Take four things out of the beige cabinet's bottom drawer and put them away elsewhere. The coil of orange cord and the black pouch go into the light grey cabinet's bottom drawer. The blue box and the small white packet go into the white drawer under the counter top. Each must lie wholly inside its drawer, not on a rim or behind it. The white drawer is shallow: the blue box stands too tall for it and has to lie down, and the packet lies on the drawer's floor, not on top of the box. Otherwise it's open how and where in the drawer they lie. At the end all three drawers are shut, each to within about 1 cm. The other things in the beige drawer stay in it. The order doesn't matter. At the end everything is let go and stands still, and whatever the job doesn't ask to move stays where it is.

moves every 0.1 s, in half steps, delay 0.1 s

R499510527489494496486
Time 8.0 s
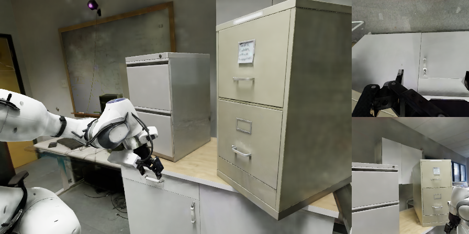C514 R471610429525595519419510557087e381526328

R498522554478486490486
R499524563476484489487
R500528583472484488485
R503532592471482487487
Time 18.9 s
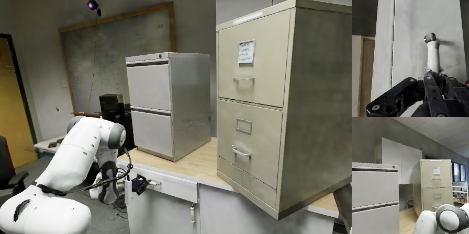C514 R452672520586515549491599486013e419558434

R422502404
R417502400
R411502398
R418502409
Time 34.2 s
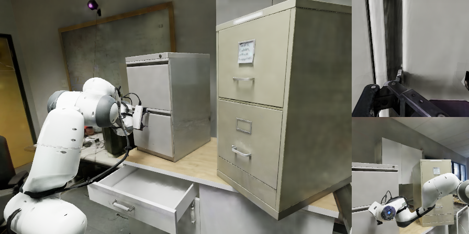C514 R452584568560533573479594474087e423531410

R492516504
R492516504
R492516504
R492516504
R490524499
R487532495
R479548486
R471564475
R459574460
R447584445494500504500
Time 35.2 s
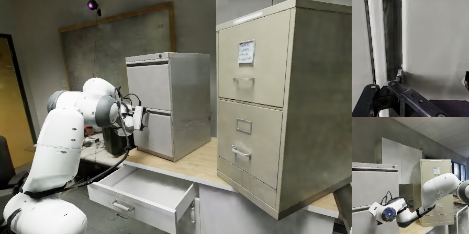C514 R452584568560530574480595477087e422530410

R436586430492500506500
R426588416489502507500
R415588404487500506500
R425588414487500506500
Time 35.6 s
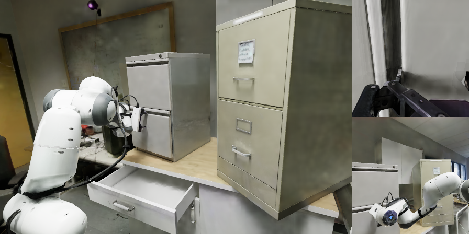C514 R448584564561528574481596479087e420528407

R418588407485500505500
R414588401485500507500
R426588416485498507500
R420588408485498507500
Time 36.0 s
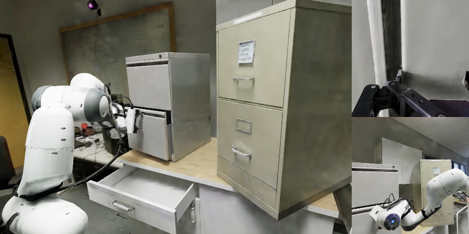C514 R442584557561528574481596480087e417524402

R414588401487500508500
R425588414487500508500
R418588407484500509500
R412588401484500509500
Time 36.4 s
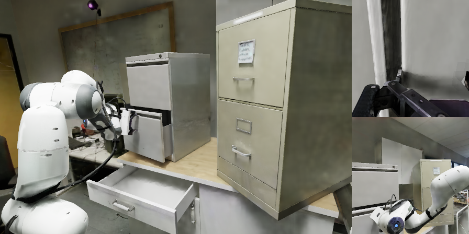C514 R437584550561527575482596480087e413521396

R425588414484500509500
R419588405485500507500
R414588401485500507500
R425588414485500507500
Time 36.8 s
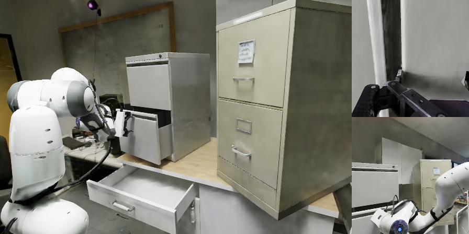C514 R431584543561527574482596480087e410518390

R418588407484500509500
R414588401484500509500
R425590414487500508500
R418590407487498508500
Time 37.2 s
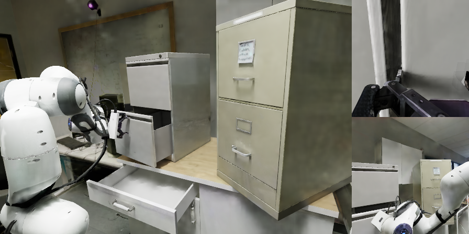C514 R425584536561528574481596480087e407516385

R414590401485498507500
R426590414485498507500
R421590406485498507500
R416590402485498507500
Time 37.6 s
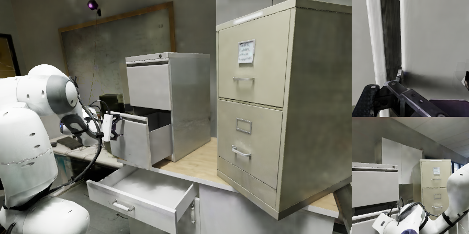C514 R419584529561527574481596480087e404515378

R426590414485498507500
R421590406485498507500
R416590402485498507500
R428590415485498507500
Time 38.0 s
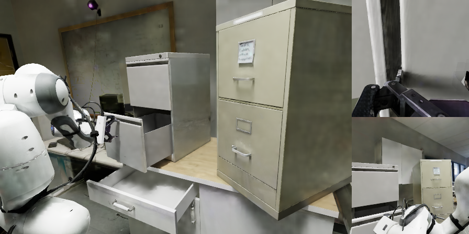C514 R414583522561528574480596480087e401514372

R422590409483498507500
R431560418483498507500
R436530424483498505500
R449512435484498503500
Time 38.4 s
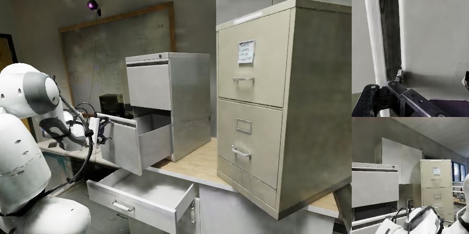C514 R407583515561530574478595480087e399514367

R462494446487496502500
R500500500500500500500
R500500500
R508500503
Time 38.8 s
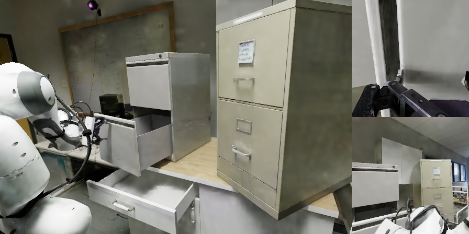C514 R403583514558532574476595478087e398514364

R510500501
R510500501
R511500500
R499488474499504497500
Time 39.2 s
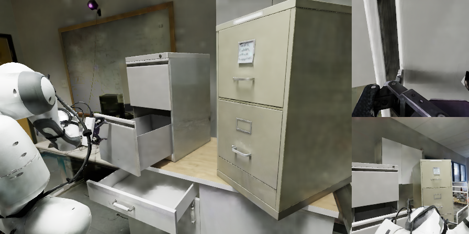C514 R403583515558532575476595478087e398514364

R489478447497504497500
R483472434497506497500
R507470415496510494493
R536466400494516494493
R564468391493520491494
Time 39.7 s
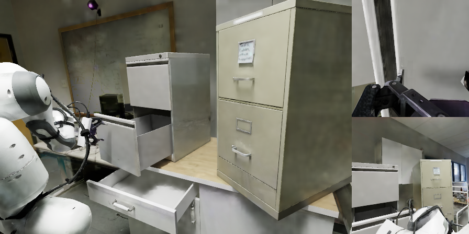C514 R401583509559535573473593477080e397514359

R561470407493518491500
R566472405493518491494
R569476401492520493494
R578478394490522492495
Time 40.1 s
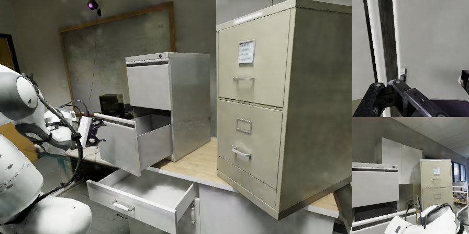C514 R408582499564538567471592475074e395515350

R564478408492520493500
R566478409492520493494
R570480406489520494494
R578482400487522493495
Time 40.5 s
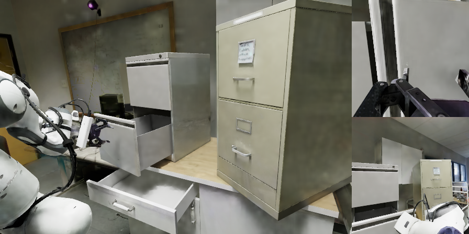C514 R416582490569540560469591474068e395517342

R565482413489518494500
R568482416489518494494
R576484417489520496494
R588486414488522498495
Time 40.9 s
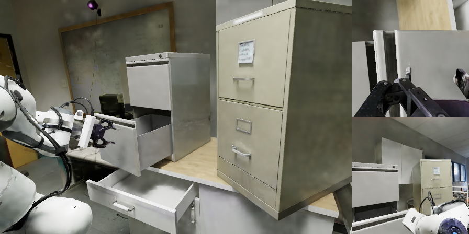C514 R425581482574543552467590473062e395518336

R571486426490518499500
R575486431487518500493
R583488434487518500493
R596488434485520501494
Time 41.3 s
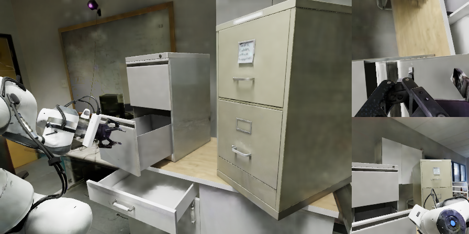C514 R436581476577546545463589471054e395519333

R580488443487518500500
R583490451487518502493
R586490456487518502493
R600490459484520503495
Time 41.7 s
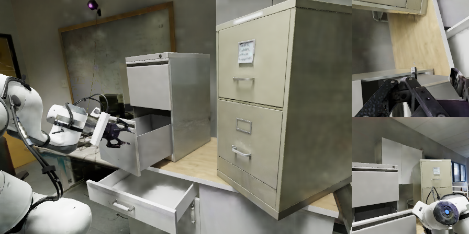C514 R447581472579550537459586470047e396519333

R580488467486516504500
R581488476486516504495
R583490483485516505495
R594492487485518505494
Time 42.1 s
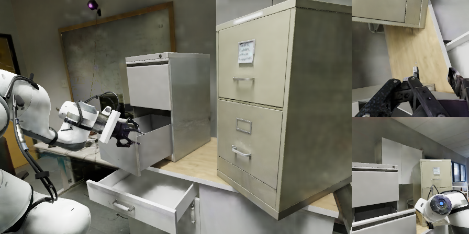C514 R459581469580553529456584469042e396518335

R579492488488514504500
R581494488486514504500
R585494488486514504500
R595492485487516502500
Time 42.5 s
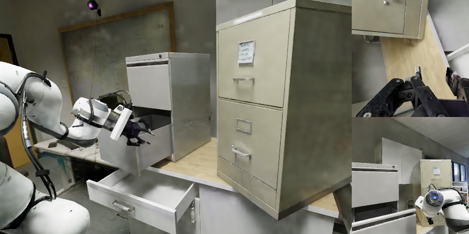C514 R471582468580556521451581469042e398516341

R579490488489512500500
R581490486487512500494
R586488486488512498494
R595488483486514497495
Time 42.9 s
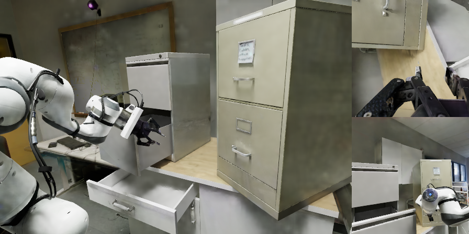C514 R483583467580558513447579469036e400515348

R580488484489512496500
R582488485489512496500
R584488483489514496500
R597488479487514495500
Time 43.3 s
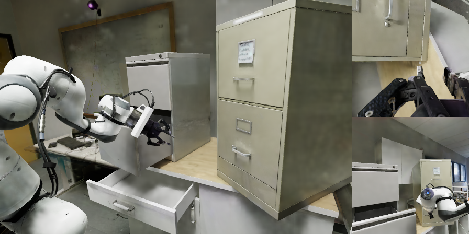C514 R494585465581558506446578470036e403514354

R579486481489512496500
R581486480487514495500
R584486479487514495500
R595486477485516495500
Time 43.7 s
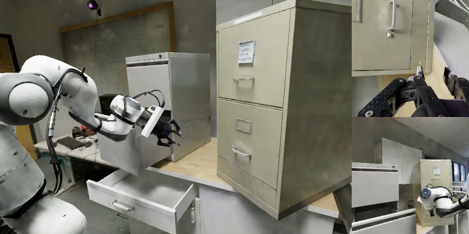C514 R506586464582558499445578470036e407513360

R578484479487512495500
R582486478487514495500
R585486477487514493500
R594486474487516493500
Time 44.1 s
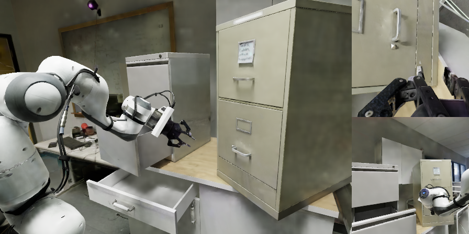C514 R518587462582557492444577471036e412513367

R576484478489514494500
R580484478489514494500
R583484476487514493500
R590482475487516493500
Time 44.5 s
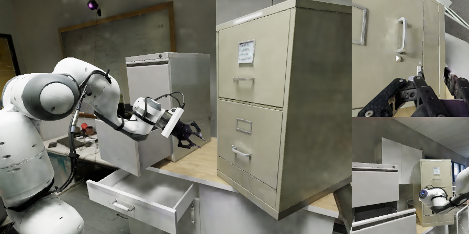C514 R530588459582555485444578472036e417514373

R576482476489514494500
R569482478489512496500
R560482481489512496500
R554478481489510496500
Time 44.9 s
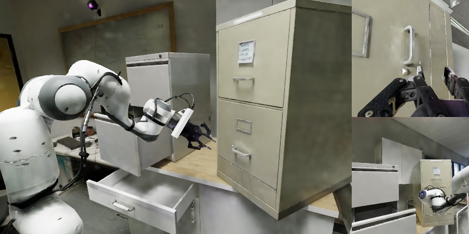C514 R540589457582553479443578473036e422516379

R547478483491510497500
R540478482491508497500
R531476484492508497500
R527476484492506497500
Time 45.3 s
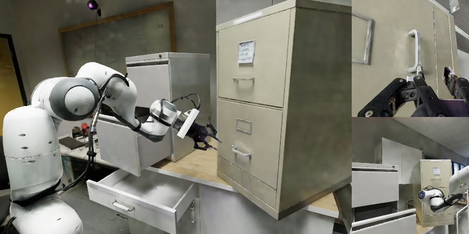C514 R546590456582551475443578473036e425518382

R525474483492506497500
R523474483492506497500
R524474481492506497500
R519476483492504497500
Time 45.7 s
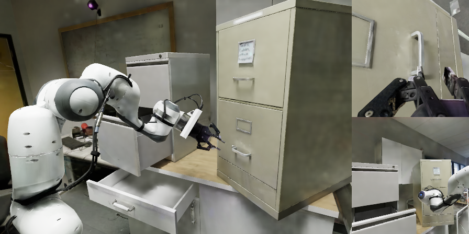C514 R549590456582551474443578473036e426518384

R512476483494504498500
R508474484494504498500
R503474484496504499500
R503472484
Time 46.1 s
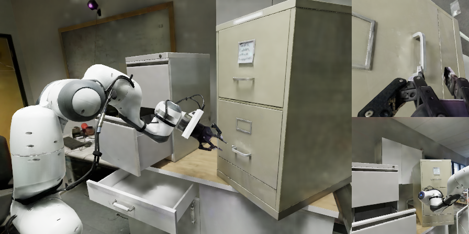C514 R550591456582550473444578473036e427519385

R502472484
R500476487
R497484490
R494490494
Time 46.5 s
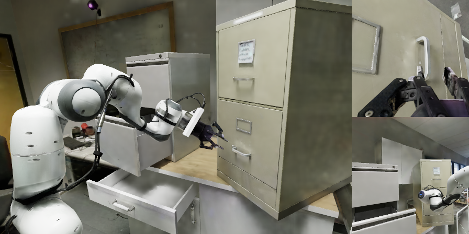C514 R552588455582549471444578473036e427519385

R491496495
R492498497
R492502497
R493504495
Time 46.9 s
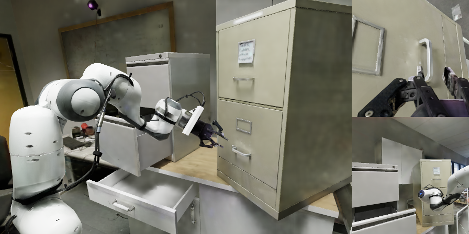C514 R551586454583548471444578472036e427519384

R495506496
R495506496
R497506497
R496502499
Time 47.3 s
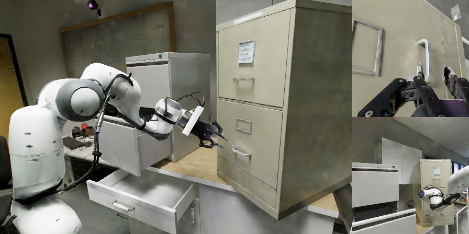C514 R551587454582549471444578472036e427519384

hold
hold
hold
hold
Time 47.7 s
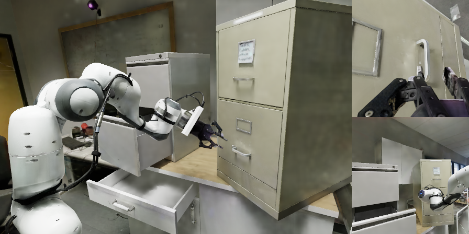C514 R551587454582549471443578473036e427519384

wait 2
R521514495
R541526487499498502500
R540526489
R550532490502496501495
R553532495502496501495
R551528499
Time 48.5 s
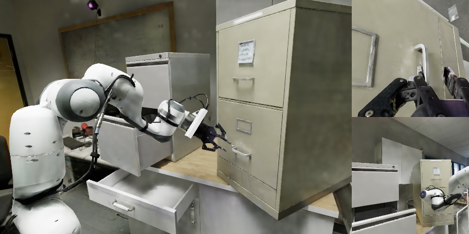C514 R555591450581551471442577473031e428519384

R550524503
R547518506
R545514510499496496500
R543510511499496496500
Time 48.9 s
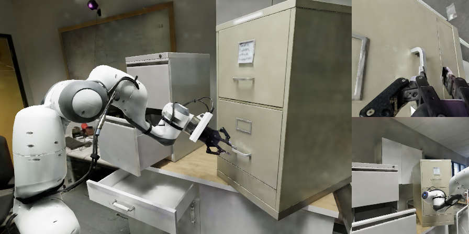C514 R558594448580552471441576474031e430520385

R542510513499496496500
R542510513500496494500
R543510511500496494500
R540508512500496494500
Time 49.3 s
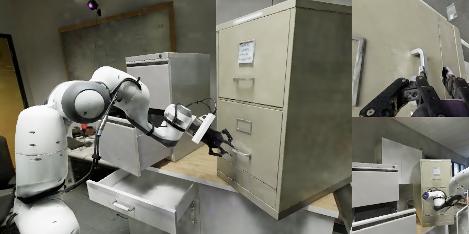C514 R561595447580552471441576473031e431520385

R536506513500496494500
R531504515502496494500
R528502516502496494500
R526502516502496494468
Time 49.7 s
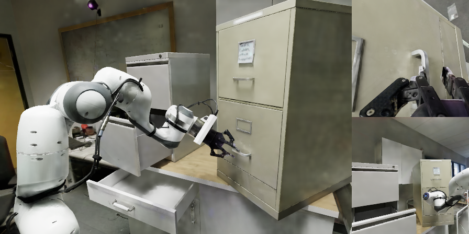C514 R562596447580552471441576473031e432521386

R526500516502498494468
R523502512501498496471
R516506510501500498481
R508510507501500498488
